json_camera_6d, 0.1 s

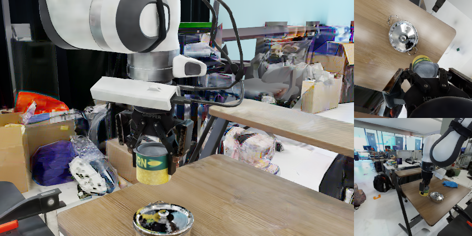R -43 90 710, -2 95 31, -92 -14 38, 64. Camera 378, 0 -95 -30
{"arm": {"position": [-0.043, 0.090, 0.710], "rotation": [-0.403, 0.275, -0.873, -0.915, -0.142, 0.377], "gripper": 0.064}}

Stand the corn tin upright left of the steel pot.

{"arm": {"position": [-0.097, 0.111, 0.714], "rotation": [-0.205, 0.291, -0.934, -0.979, -0.062, 0.195], "gripper": 0.024}}
